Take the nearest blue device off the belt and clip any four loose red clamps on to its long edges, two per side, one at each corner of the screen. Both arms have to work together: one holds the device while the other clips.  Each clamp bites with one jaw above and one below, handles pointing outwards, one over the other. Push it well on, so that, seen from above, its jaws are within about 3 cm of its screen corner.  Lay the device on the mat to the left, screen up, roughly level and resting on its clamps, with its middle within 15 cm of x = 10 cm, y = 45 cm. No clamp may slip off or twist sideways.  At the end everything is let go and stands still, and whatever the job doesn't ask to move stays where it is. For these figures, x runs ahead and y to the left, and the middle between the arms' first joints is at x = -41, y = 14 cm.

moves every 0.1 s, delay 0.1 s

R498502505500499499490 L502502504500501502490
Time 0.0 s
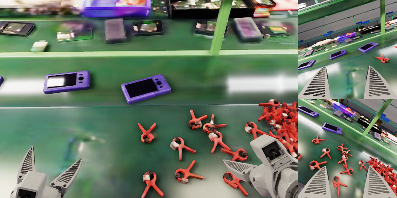C548 R566649341498566575586462535118e625611231 L438652341500535594596527490119e385595199

R496504511501497498490 L503504509499502503490
R496504515501496497495 L503505511499502504495
R495504514501496497500e506484509 L502504512500502504500
R495504514501496497500e507482509 L503505512500502504500e497515513
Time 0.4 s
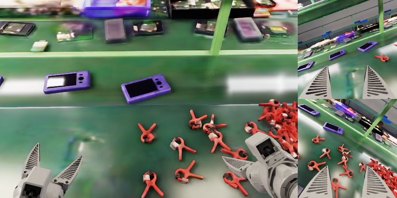C548 R565650347498564576583458538108e626609235 L440654344501535594594531487108e383598204

R493509510499496498500 L503505512499502504500e497514514
R494508511500496498500 L503504512499502504500
R495506511501497498500 L503503511500502504500
R495505512501497498491 L503504510500502504490
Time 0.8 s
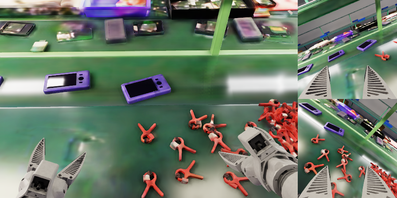C548 R563653351496565576579456542108e627605239 L441655349502536593592536484108e381603210

R495504514501496497491 L503505511500502504490
R495504514501496497494 L503505512499502504495
R494504514501496498500 L502504512499502504500
R494504514501497498500 L502503512500502504500e493500523
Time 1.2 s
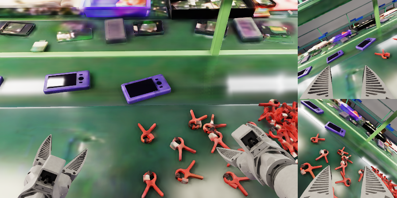C548 R561655356495564577575452545098e628603243 L443657353503538593589540481098e379605217

R495504514501497497500 L502505512500502504500e493499524
R495503515501496497500 L504505512500503504500
R495503513501496498500 L503504511499502504500
R495503513501497498489 L503504510499502504490
